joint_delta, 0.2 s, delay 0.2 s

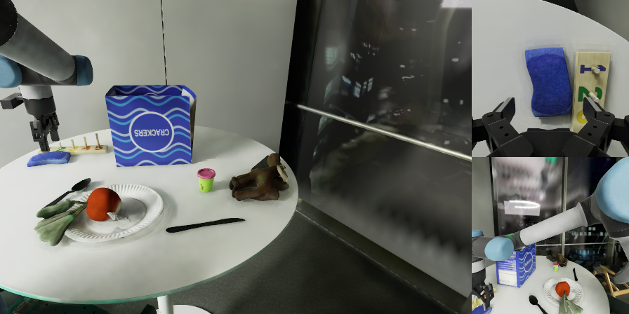R joints -146 -62 85 -113 -90 -93, 477 478 59, 0 0 -100, 81 59 0, 85. Camera -57 -370 438, 84 33 -43, 39 -92 5

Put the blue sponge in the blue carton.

R504511487507501489501
